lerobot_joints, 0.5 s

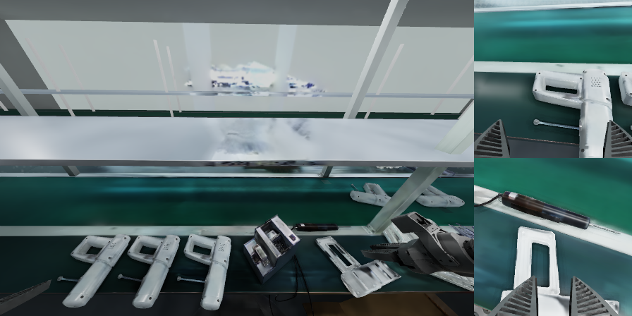R joints -116 -44 68 -139 38 -68 39, 285 -469 136, 43 12 -89, 33 -94 3, 40. L joints 124 9 -74 -133 -40 37 -37, 178 619 170, 69 15 -70, 12 -99 -10, 119. Base. Camera 44 25 665, 86 -1 -51, -1 -100 1
{"right_j1.pos": -115.9, "right_j2.pos": -44.3, "right_j3.pos": 67.9, "right_j4.pos": -139.3, "right_j5.pos": 38.3, "right_j6.pos": -68.4, "right_j7.pos": 39.3, "right_grip.pos": 33, "left_j1.pos": 124.3, "left_j2.pos": 9.3, "left_j3.pos": -74.2, "left_j4.pos": -132.8, "left_j5.pos": -39.7, "left_j6.pos": 36.7, "left_j7.pos": -37.1, "left_grip.pos": 99, "forward.pos": 0.0, "left.pos": 0.0, "turn_left.pos": 0.0}

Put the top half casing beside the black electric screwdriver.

{"done": true}
